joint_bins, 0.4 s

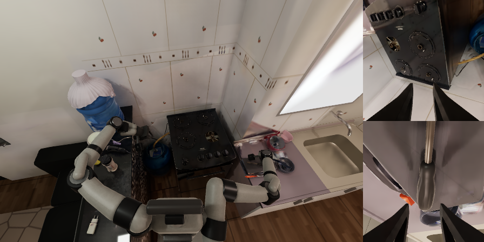R joints -19 70 -19 -72 -36 -2 -67, 374 -633 53, -6 -34 -94, 98 -19 1, 36. L joints -90 60 -73 -85 -38 -65 -17, 437 166 352, 20 -49 -85, 9 87 -49, 23. Camera -104 -34 1159, 63 1 -77, -2 -100 -3

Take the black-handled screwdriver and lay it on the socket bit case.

128 148 121 109 146 135 127 102 128 128 128 128 128 128 128 67
